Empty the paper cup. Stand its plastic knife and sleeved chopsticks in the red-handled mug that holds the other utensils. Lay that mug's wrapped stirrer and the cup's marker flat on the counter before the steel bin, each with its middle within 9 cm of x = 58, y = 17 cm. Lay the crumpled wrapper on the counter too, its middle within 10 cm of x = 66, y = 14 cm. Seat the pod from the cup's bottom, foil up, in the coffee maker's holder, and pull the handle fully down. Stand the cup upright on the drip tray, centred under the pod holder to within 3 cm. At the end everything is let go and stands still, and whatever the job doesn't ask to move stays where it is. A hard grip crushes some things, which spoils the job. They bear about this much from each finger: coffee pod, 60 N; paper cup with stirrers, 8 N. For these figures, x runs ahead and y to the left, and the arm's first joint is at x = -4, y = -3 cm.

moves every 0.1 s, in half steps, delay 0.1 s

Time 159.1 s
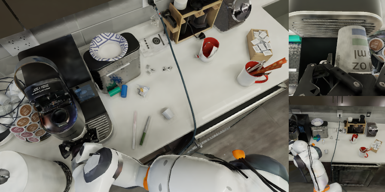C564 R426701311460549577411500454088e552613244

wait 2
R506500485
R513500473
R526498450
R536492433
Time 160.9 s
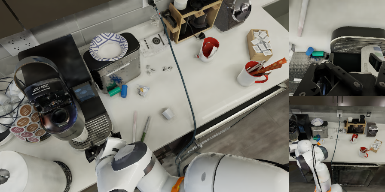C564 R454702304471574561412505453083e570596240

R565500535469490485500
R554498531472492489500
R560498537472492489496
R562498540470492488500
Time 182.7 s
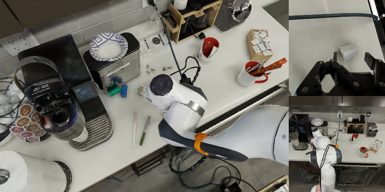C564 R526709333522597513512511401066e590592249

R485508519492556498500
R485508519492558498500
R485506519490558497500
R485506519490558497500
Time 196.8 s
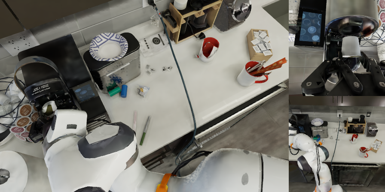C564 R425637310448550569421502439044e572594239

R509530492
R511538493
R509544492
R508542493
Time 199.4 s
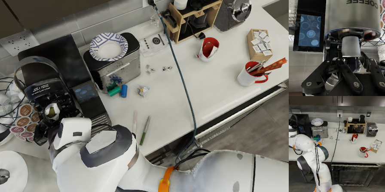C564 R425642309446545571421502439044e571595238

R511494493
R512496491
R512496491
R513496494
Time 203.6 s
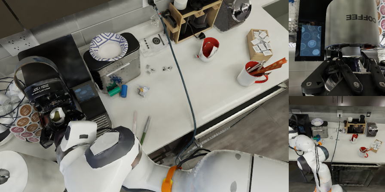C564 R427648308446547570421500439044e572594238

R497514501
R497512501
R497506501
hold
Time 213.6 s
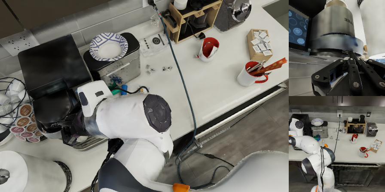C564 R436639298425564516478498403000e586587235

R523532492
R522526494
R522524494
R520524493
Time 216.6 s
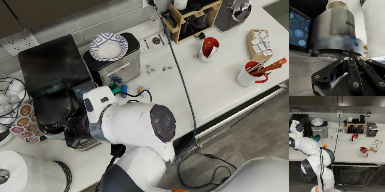C564 R437641297423561519476501403000e587587233

R544440491497500494514
R570428487496500495506
R590432480498500496518
R603444474500500496509
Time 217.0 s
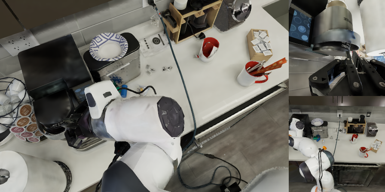C564 R442633296424562517477499403010e590585226

R590466476501500494512
R585478477501500494525
R579486478501500494523
R574488480500500496540
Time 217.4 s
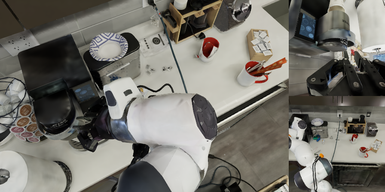C564 R453626293424563518477500403023e595583212

R566488480499500497539
R558488480498498496530
R540494482498498496522
R532496484498498496536
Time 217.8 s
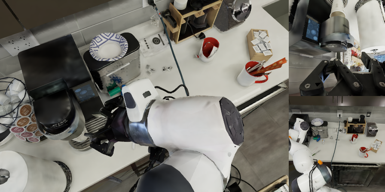C564 R461624292425563519476501403052e599583203

R525498484498496499527
R524498486498496499520
R523496488497496498511
R521496487
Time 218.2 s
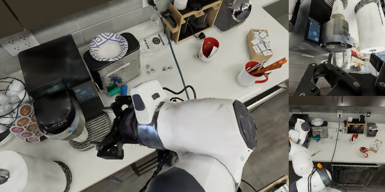C564 R466623291425563520476501403087e601583199

R520494486
R520494486
R514498487
R509500489
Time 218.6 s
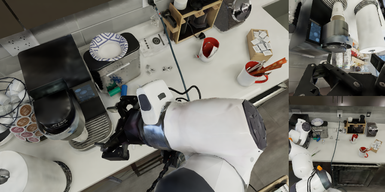C564 R469622290425564519476501403088e602584197

R503502490
R501502491
R501500491
R500500496
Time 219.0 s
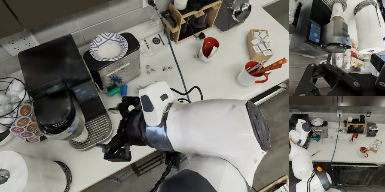C564 R469622289425564519476501403088e603584196

R499498497
hold
R497496498
R496496500
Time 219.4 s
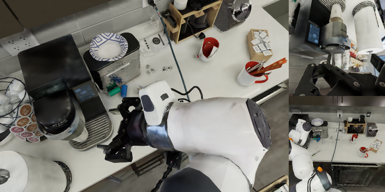C564 R470623289426564518477500403088e603584196

R497496501
R497496501
R497496501
hold
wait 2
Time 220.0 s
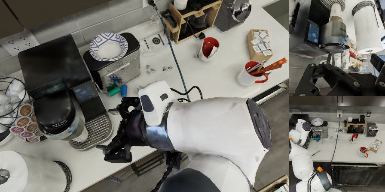C564 R469622288425564517477500403088e603584196

hold
hold
hold
hold
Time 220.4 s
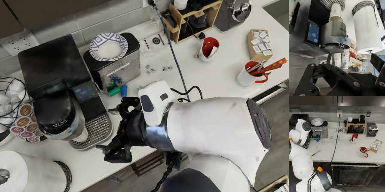C564 R469622288425564517477500403088e603584196

hold
hold
hold
hold
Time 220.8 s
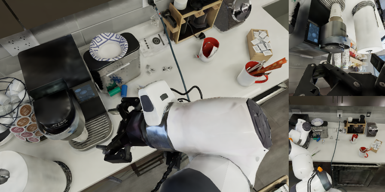C564 R469622288425564517477500403088e603584196

hold
hold
hold
hold
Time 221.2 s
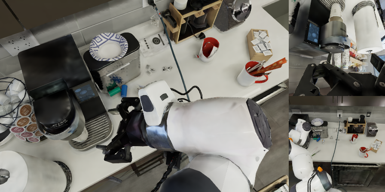C564 R469622288425564517477500403088e603584196

done
